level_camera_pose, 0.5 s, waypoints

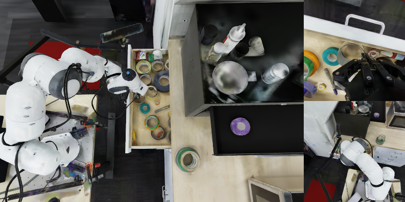R -99 1186 333, 6 100 0, -22 1 97, 2. Camera 1091, 0 97 22, 100 0 0
R475797333506600500478501597002

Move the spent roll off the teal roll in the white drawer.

R475800335506600500478501598000
